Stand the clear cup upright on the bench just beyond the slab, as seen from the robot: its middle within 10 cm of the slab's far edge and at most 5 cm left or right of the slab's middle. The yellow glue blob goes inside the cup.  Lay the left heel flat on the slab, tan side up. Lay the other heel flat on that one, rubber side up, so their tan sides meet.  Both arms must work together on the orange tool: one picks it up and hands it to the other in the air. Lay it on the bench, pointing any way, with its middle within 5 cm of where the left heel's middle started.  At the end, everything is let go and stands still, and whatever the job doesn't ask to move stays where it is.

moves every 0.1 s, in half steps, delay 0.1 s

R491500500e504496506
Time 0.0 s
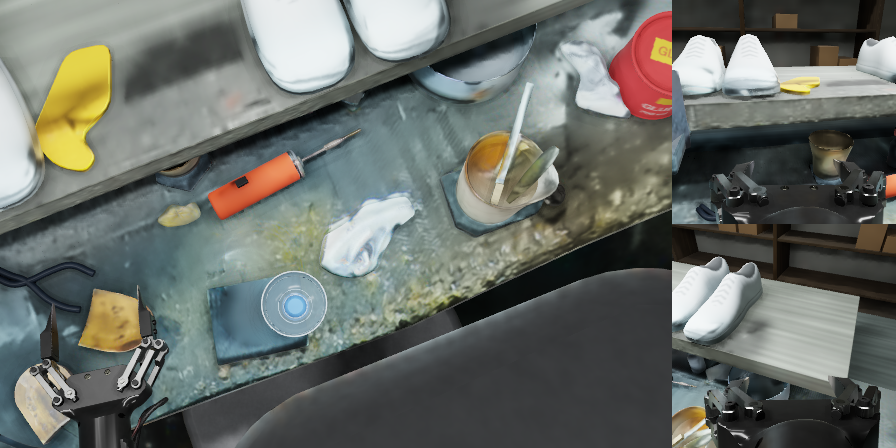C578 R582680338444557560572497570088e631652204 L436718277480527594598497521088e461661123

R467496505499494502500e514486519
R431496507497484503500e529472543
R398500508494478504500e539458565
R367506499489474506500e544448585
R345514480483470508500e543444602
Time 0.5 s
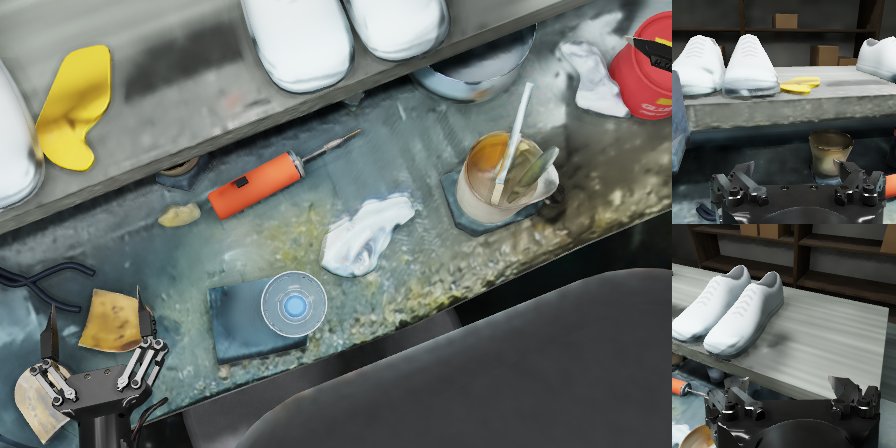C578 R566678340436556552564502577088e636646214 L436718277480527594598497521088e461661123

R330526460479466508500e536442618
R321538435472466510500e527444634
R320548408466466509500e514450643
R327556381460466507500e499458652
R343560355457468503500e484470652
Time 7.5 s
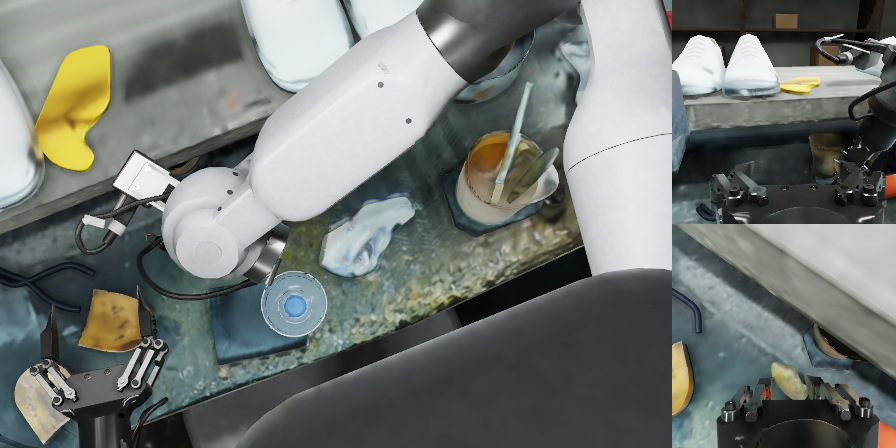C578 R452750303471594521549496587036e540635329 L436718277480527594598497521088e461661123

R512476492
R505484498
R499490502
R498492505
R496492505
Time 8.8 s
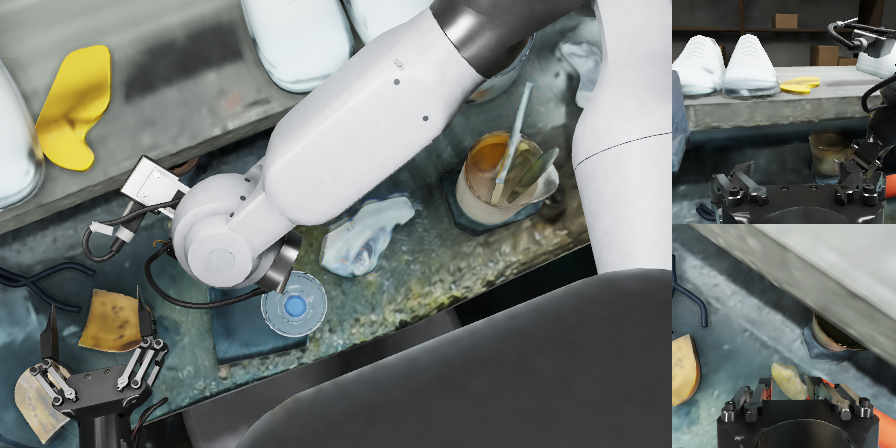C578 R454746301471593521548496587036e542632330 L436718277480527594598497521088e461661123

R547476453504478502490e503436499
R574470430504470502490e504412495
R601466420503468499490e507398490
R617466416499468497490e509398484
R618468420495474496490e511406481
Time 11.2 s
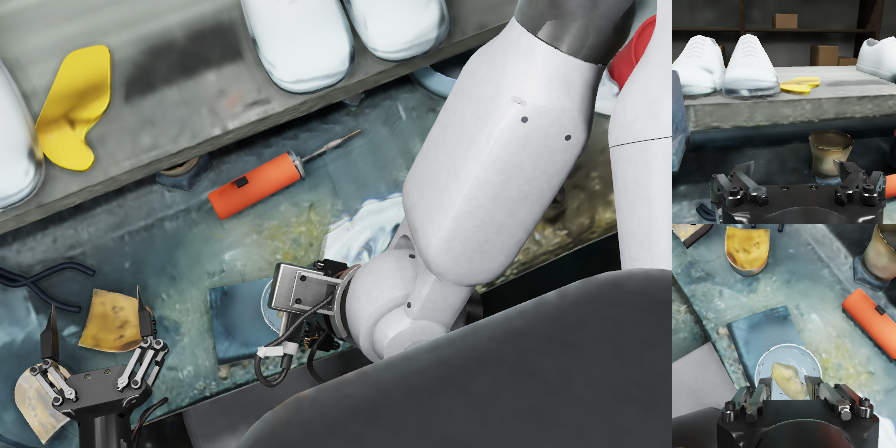C578 R487742276466593510516496599036e546613329 L436718277480527594598497521088e461661123

R497508501500502500514
R499504502500502500510
R497502501500500500508
hold
hold
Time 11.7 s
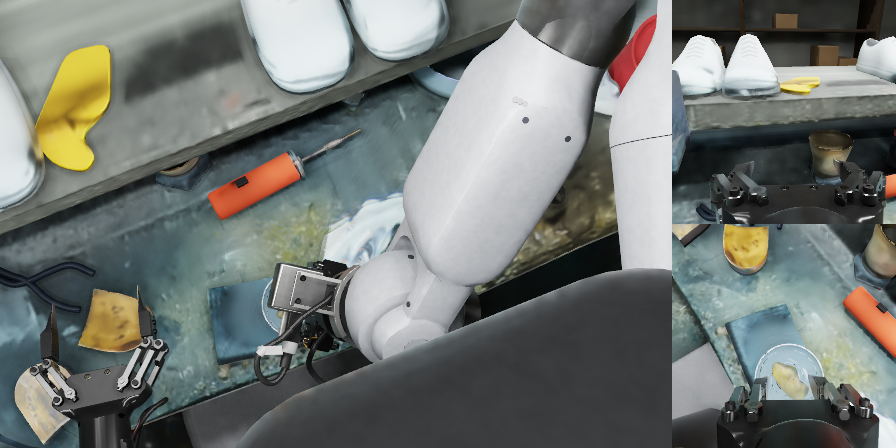C578 R487743276466594510517496598044e548615329 L436718277480527594598497521088e461661123

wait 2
R500488500
R501478498
R501470498e530490500
R503468499e532492501
R503468499
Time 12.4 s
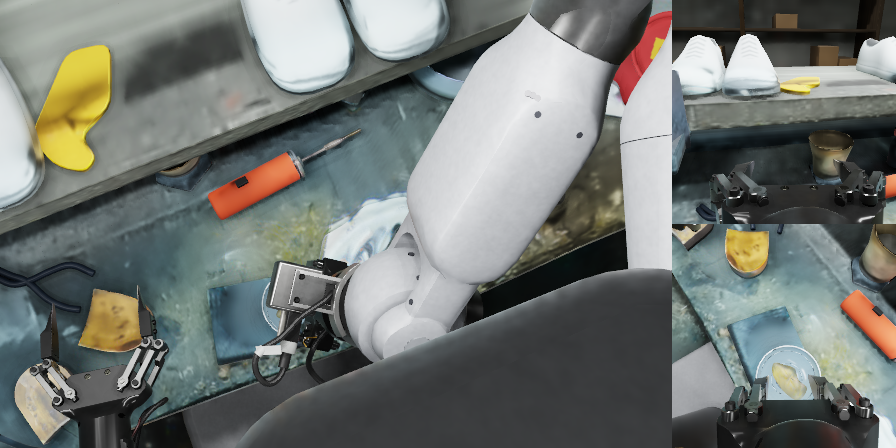C578 R487739276466594510517496598044e550614329 L436718277480527594598497521088e461661123

R502468501
R502478501
R502478501501500503540
R503472499502500501540
R503468499500500500532
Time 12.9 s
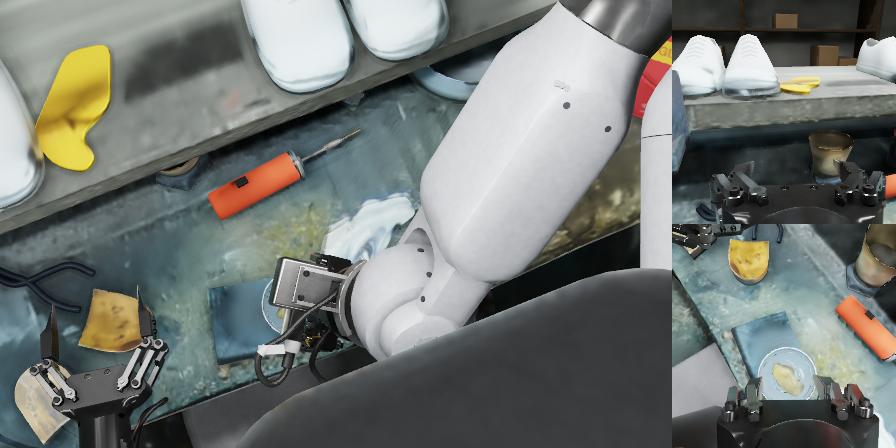C578 R488733276466593510517496598065e555610329 L436718277480527594598497521088e461661123

R502468501499500502514
R502478501502500501505
R500490500
hold
hold
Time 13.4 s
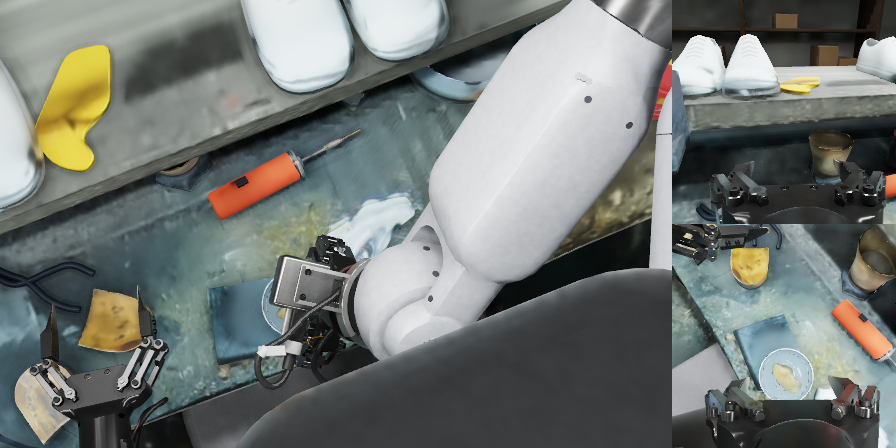C578 R489728276466593510517496598087e557605328 L436718277480527594598497521088e461661123

hold
R499510502498494495500
R500522500495488487500
R497520507497492488500
R493520510498492490500
R495526507495490487500
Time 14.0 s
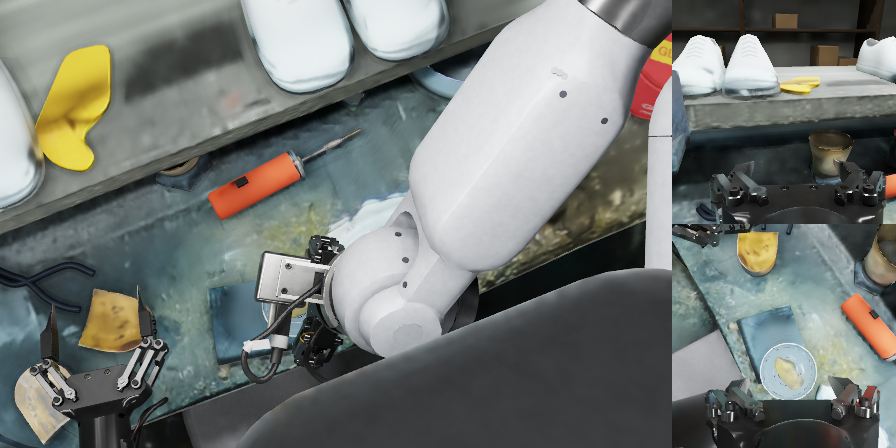C578 R489732275473596505510498599087e554605327 L436718277480527594598497521088e461661123

R497520507497492488500
R492520508
R492524503
R496528500
R497524501e499534508
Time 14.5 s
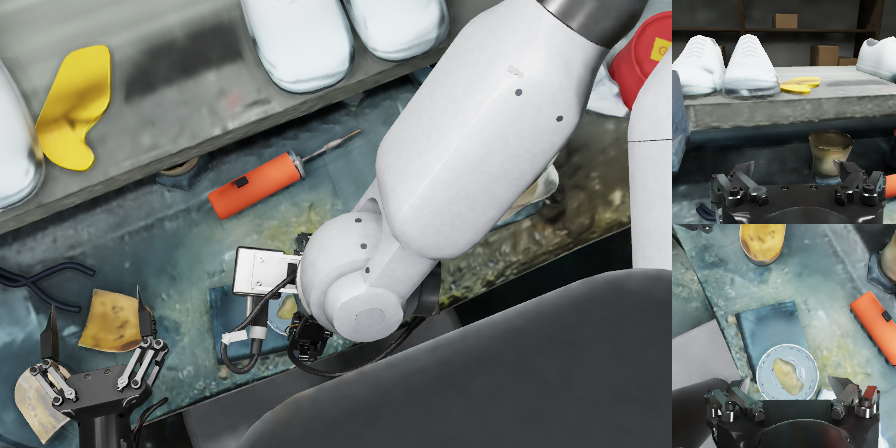C578 R488737276479598502505499600087e549606327 L436718277480527594598497521088e461661123

R497520501e503532508
R496518500
R495518502
R497518503
R501512503
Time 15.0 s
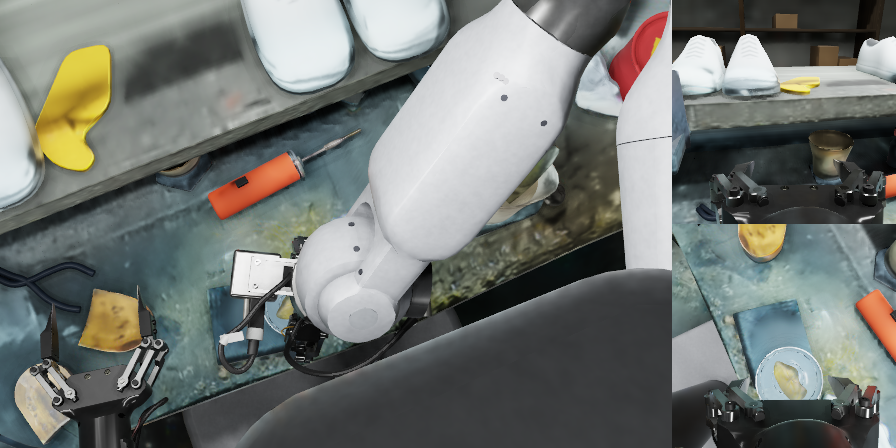C578 R486742276479598502505499600087e548612329 L436718277480527594598497521088e461661123

R500512500e505520504
R500514500e505524504
R499510502
R499504502502502501477
R499502502502502501477
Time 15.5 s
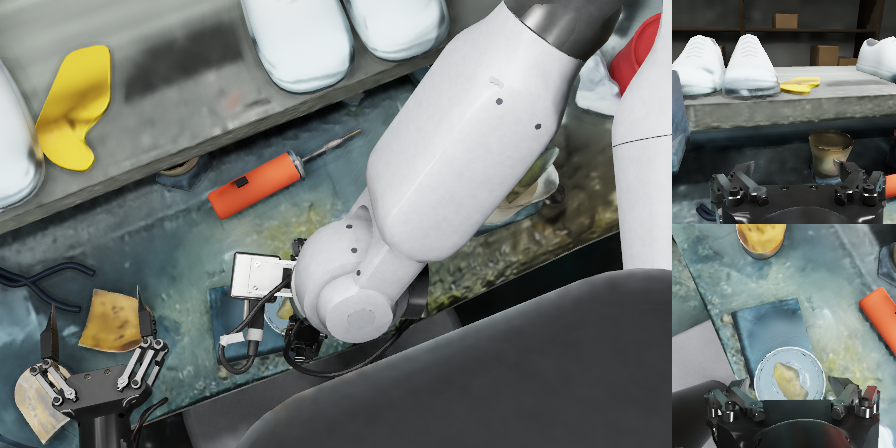C578 R486745277479598503505499600084e548616329 L436718277480527594598497521088e461661123

R502500496498500499484
R502500496498500499494
R500502500500500500494
R499502502500500500494
R502496501500500500504
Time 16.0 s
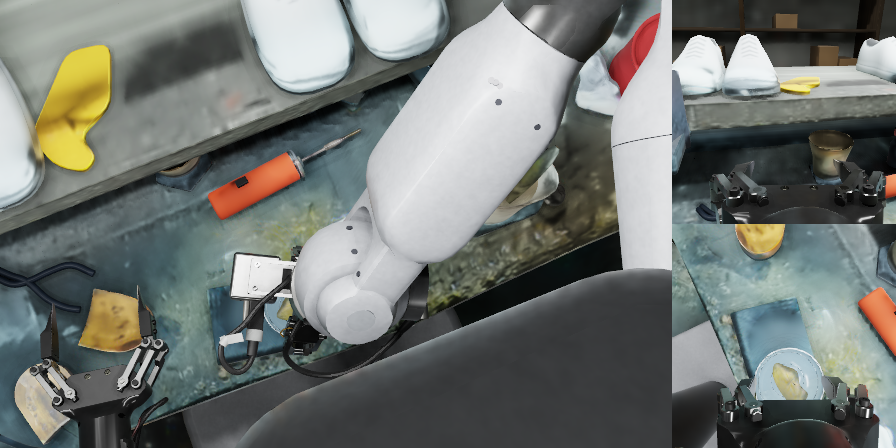C578 R486745276479598502506499600071e548616329 L436718277480527594598497521088e461661123

R502492501
R500484500
R497476501
R497474501
R498476499
R498486499
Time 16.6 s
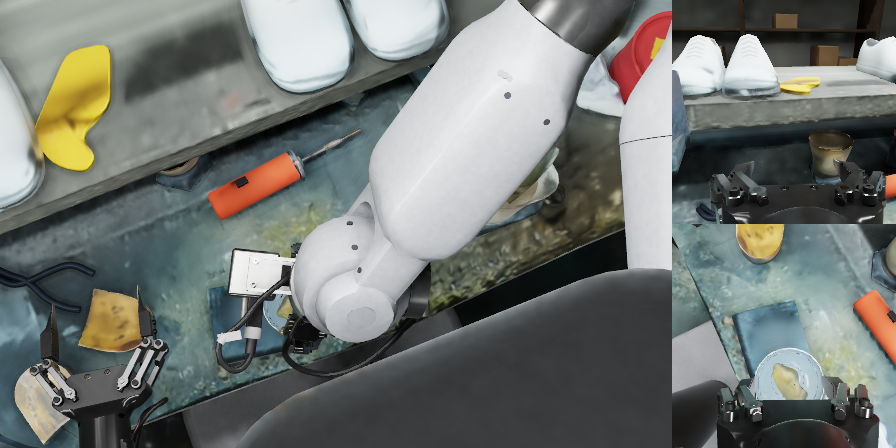C578 R486740276479598502506499600071e549613329 L436718277480527594598497521088e461661123

R499494502
hold
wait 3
R483504510e492500499
R443512536e469500497
R396518568502500501500e444500493
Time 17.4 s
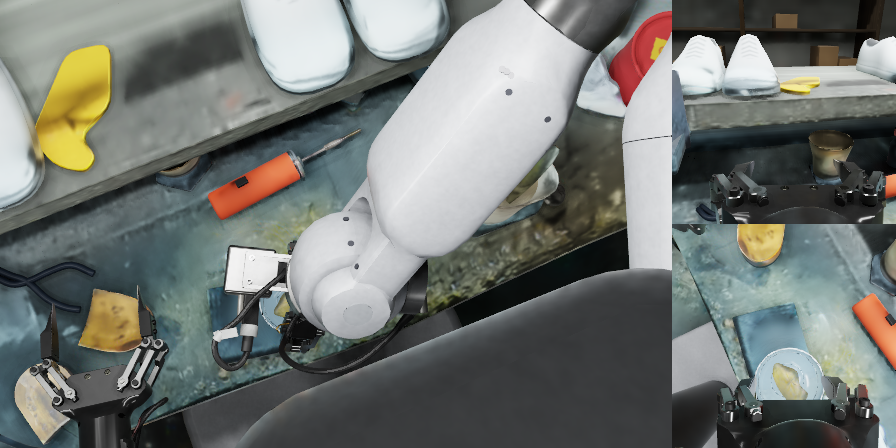C578 R484740278479598502505499600071e548612329 L436718277480527594598497521088e461661123

R369514585e432502490
R373506576e436502487
R410500550e456502492
R459498524e482502496
R490500507
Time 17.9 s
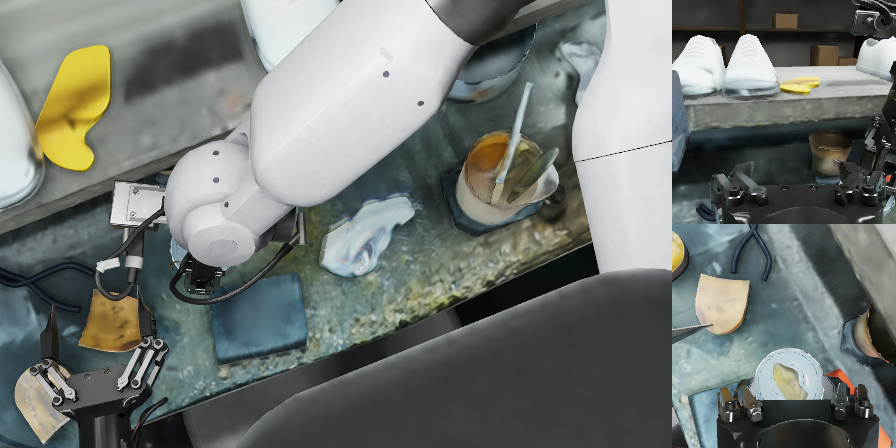C578 R459742293479598503505498600071e535612326 L436718277480527594598497521088e461661123

R499502497
R499502497
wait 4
R498512499
R498524499
R503524499
R504522502
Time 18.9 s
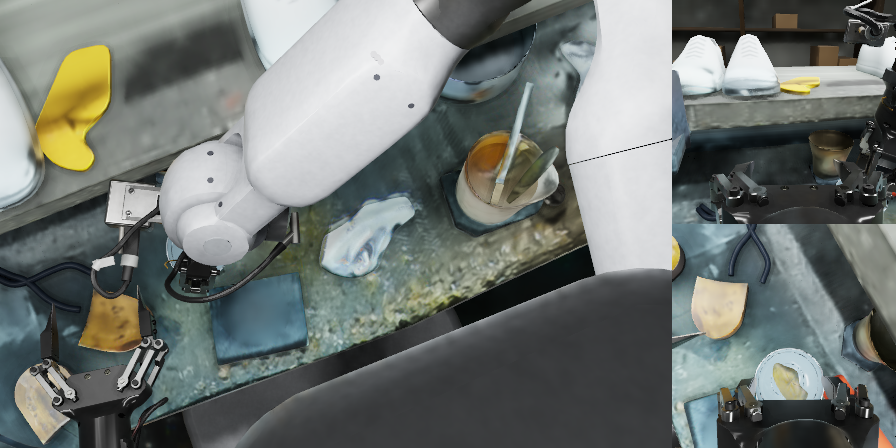C578 R458744292478598503505498600071e534614327 L436718277480527594598497521088e461661123

R501524503
R502520501
R502514501
R501508503500500500518
R504504502500500500518
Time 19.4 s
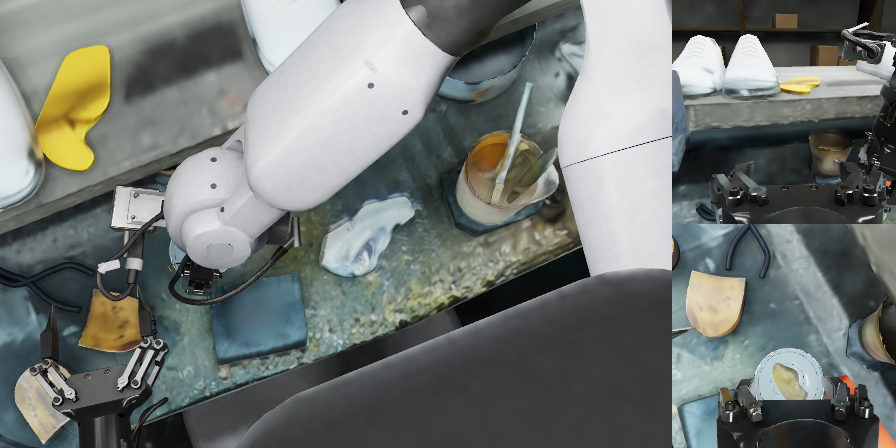C578 R458749292478598503505499600073e533617327 L436718277480527594598497521088e461661123

R504502502500500500514
hold
R504502502
R504502502
hold
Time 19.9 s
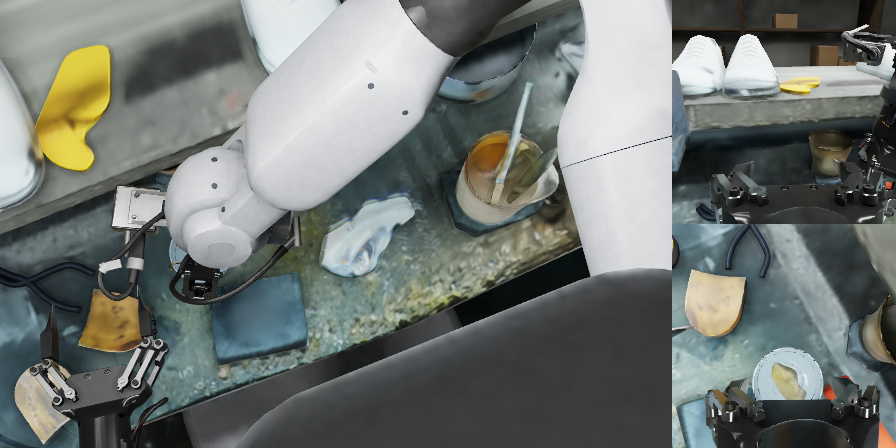C578 R458749292478598503505499600087e533617327 L436718277480527594598497521088e461661123

R502490501
R502478501
R500468500
R498466499
R499468502
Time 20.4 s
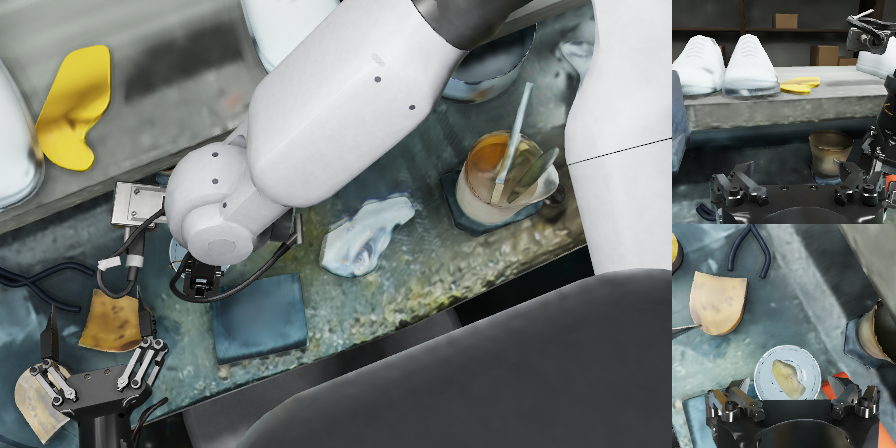C578 R459745292479598502505499600087e535614327 L436718277480527594598497521088e461661123

R499468502
R499476502
R499476502e499468493
R499472502e500462491
R499468502
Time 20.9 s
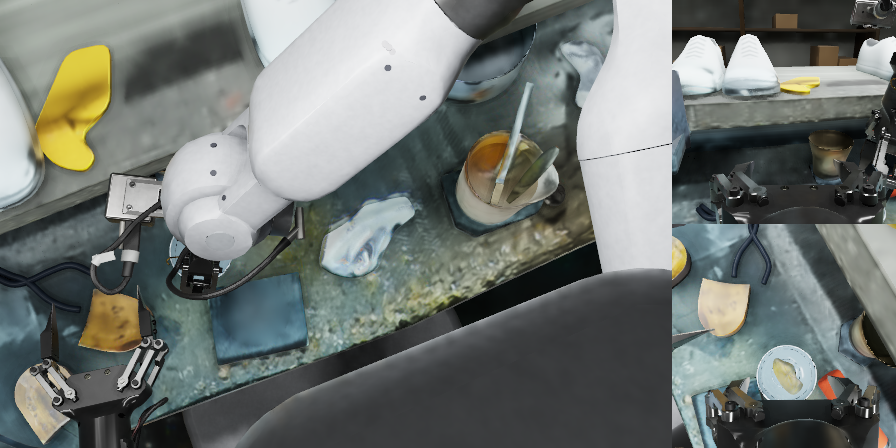C578 R459739292479598502506499600087e536608326 L436718277480527594598497521088e461661123

R501470498
R500476500
R499488502
R497496501e495488496
R498496499e493490495
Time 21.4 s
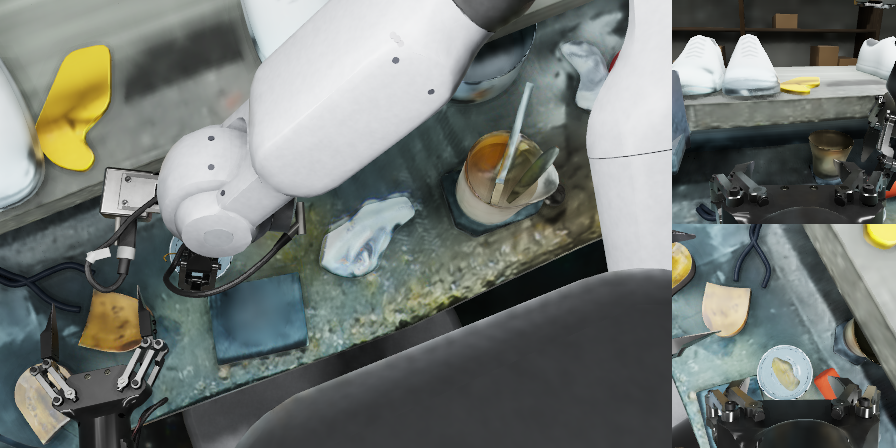C578 R460734292479598502505499600087e537604325 L436718277480527594598497521088e461661123

hold
hold
hold
L554568460477514483500e481468489
L664676360435538454500e441408476
L632638379448530464500e453424482
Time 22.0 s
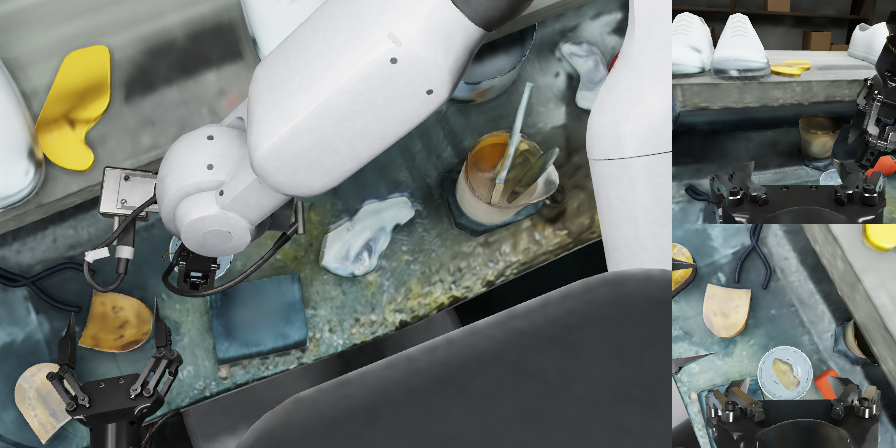C578 R459734292478598502505499600087e537602324 L440723275485533593598494518088e459659122

L607590385461522470500e463440490
L564544434478512481500e477468497
L524520469492504494500
hold
hold
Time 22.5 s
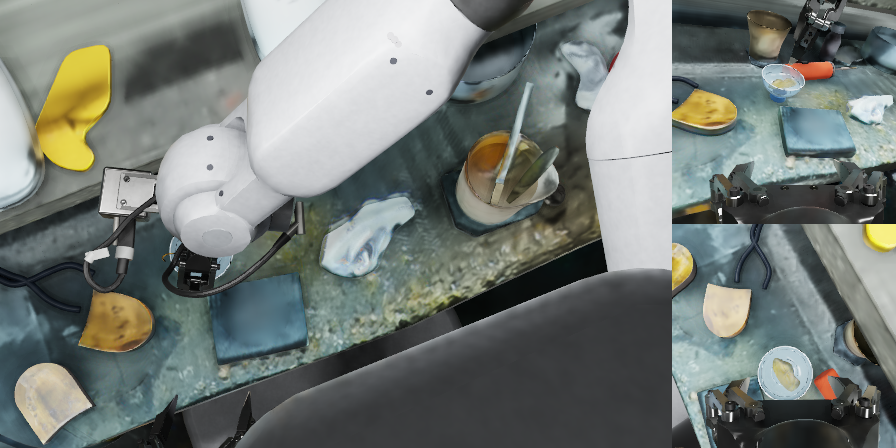C578 R460734292478598502505499600087e537602324 L464746252512561578596474505088e451645119

hold
hold
R494502499e499504502
R483506495498496505500e498512504
R464510487497490512500e499524508
R454516480495488515500e498538510
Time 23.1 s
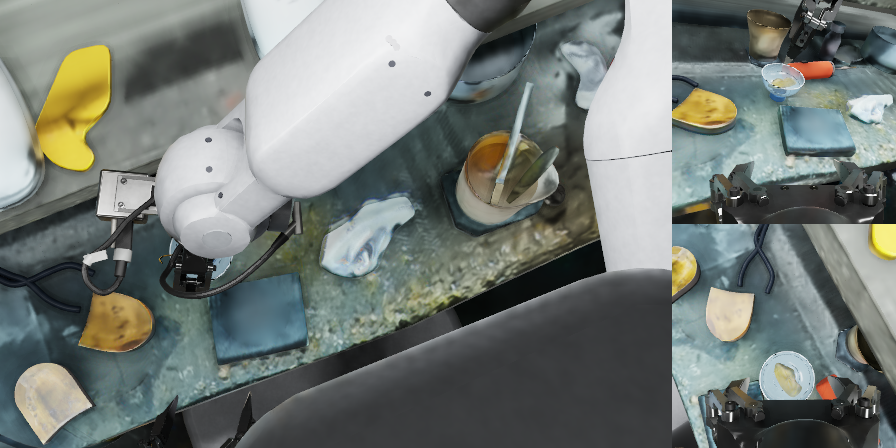C578 R457734292476597502502499600087e536604325 L465746251513561578596474505088e451645119

R441518470494486519500e497548512
R433518464492482523500e497556512
R430518456491478525500e497562512
R432518451491476525500e498568510
R435516443491476525500e499570508
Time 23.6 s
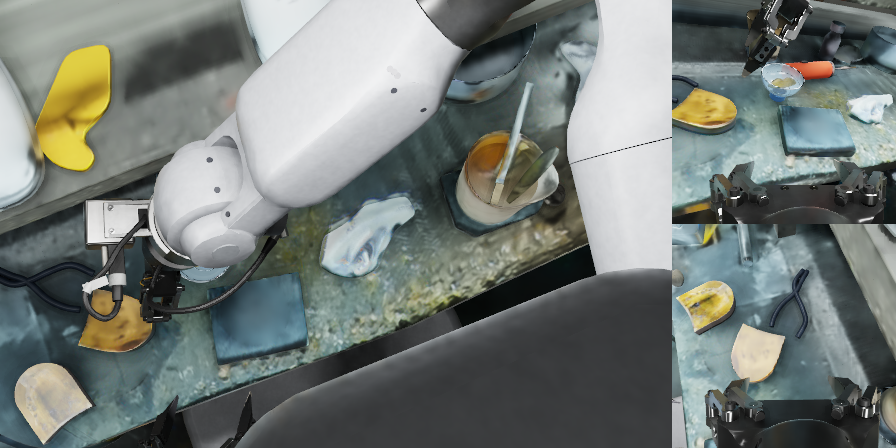C578 R441739283458590491484503599087e535617327 L465746251513561578596474505088e451645119

R441514439491474525500e498572505
R449514436491472525500e499572502
R459516439494474524500e500570500
R469516441495476522500e502568496
R477514442495476517500e502562495
